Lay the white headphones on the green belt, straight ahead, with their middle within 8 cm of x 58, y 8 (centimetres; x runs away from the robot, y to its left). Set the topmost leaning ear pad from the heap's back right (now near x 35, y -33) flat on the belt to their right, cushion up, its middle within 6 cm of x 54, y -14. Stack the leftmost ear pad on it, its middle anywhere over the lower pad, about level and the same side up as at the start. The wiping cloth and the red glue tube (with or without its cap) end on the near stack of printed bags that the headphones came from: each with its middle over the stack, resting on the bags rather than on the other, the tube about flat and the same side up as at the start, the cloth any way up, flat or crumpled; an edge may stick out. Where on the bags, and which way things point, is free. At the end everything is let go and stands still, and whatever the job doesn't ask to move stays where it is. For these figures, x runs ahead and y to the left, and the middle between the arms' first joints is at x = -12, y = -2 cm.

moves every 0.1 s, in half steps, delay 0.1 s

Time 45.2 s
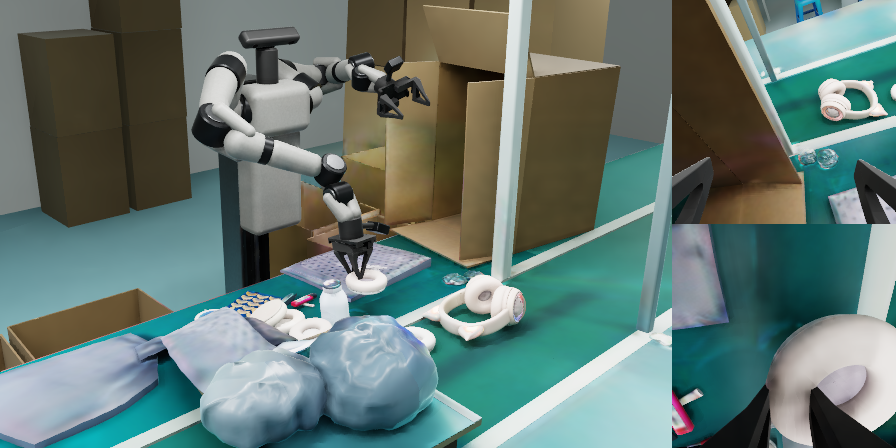C520 R513682659511599488567483428023e433592671 L554599748559536428419528448089e488594855

R537490458
R541496451
R546496437500498500490
R532498461
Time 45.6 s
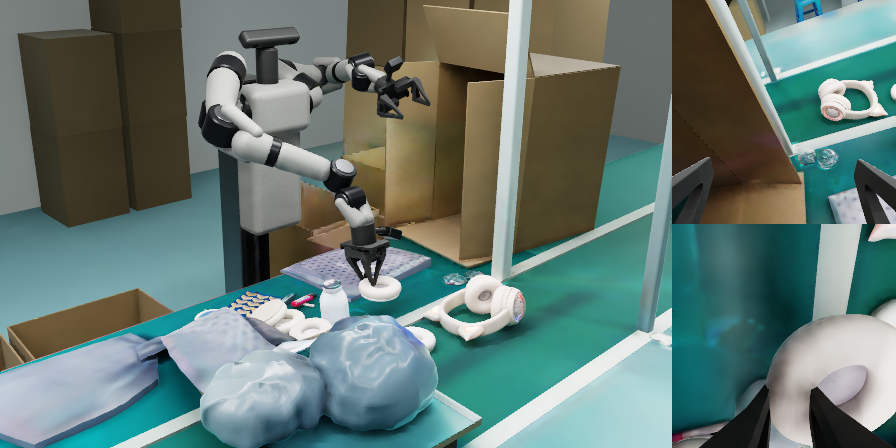C520 R522680646512598487569482430023e439593671 L554599748559536428419528448089e488594855

R531502466
R537502453
R543500440
R541512445
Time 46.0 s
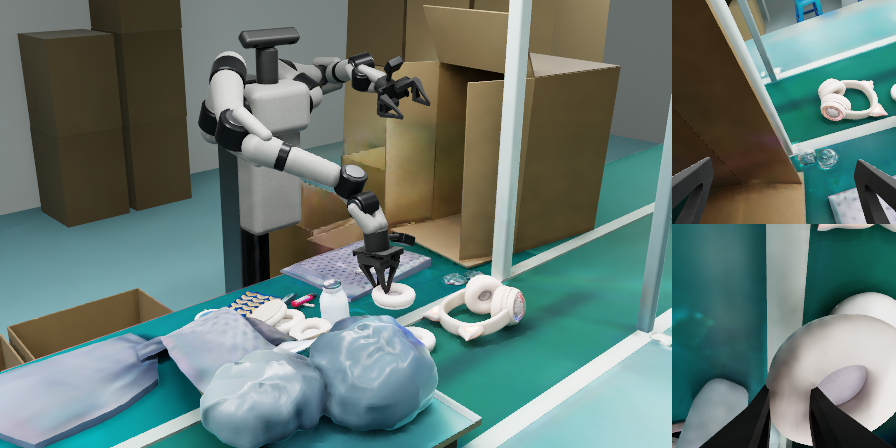C520 R527680637512598487569483430023e446595672 L554599748559536428419528448089e488594855

R540524455
R530524473
R521530489
R515534492
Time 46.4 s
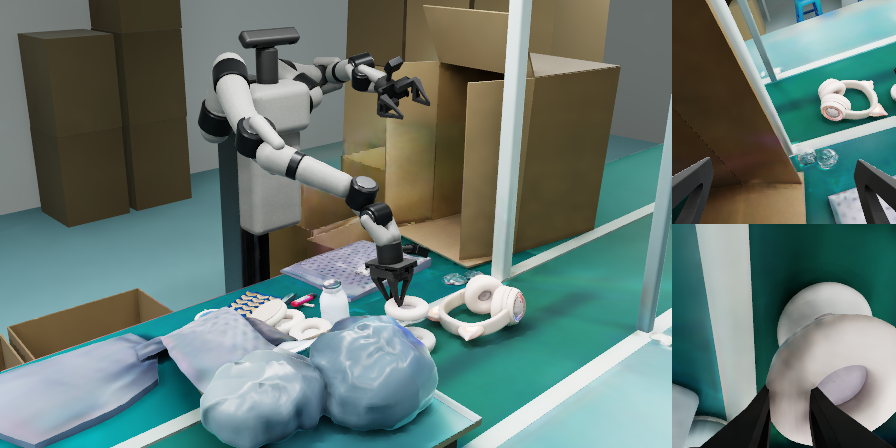C520 R534684627512598487569482430023e456601676 L554599748559536428419528448089e488594855

R512536495
R507526498
R507518501
R507514498
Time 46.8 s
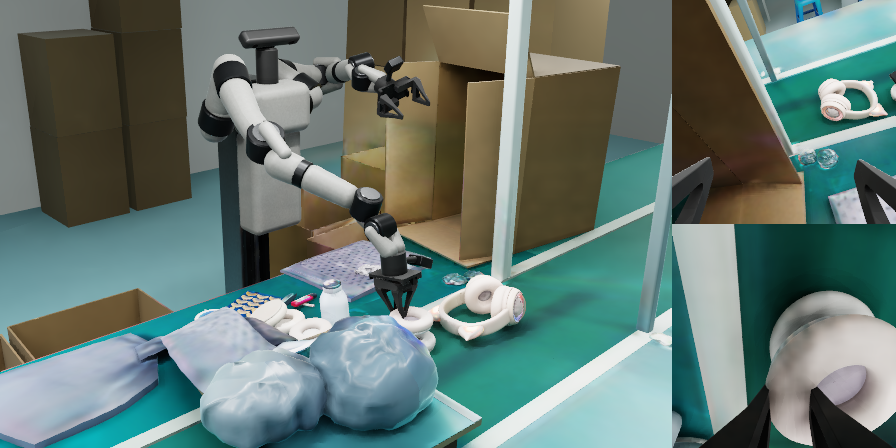C520 R536690627512599488570483430023e461604678 L554599748559536428419528448089e488594855

R503516497
R504514498
R506512500
R506506500
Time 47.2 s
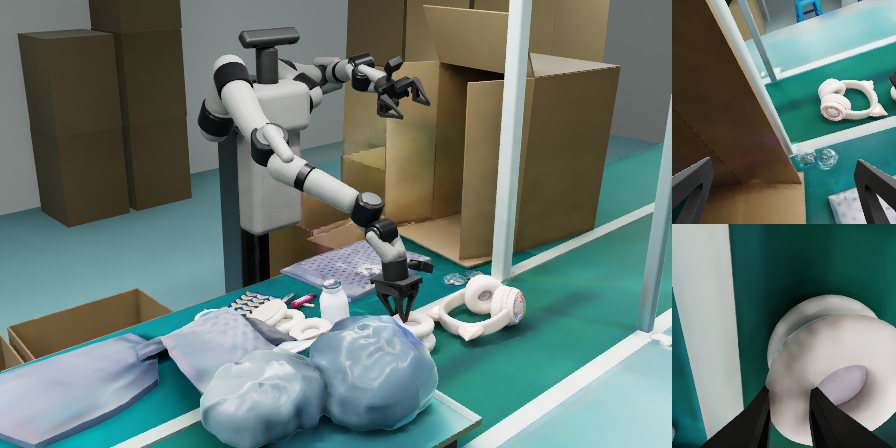C520 R536692626511599488570484430023e463605679 L554599748559536428419528448089e488594855

R506508500
R503508497
R503510497
R503506500499500499524
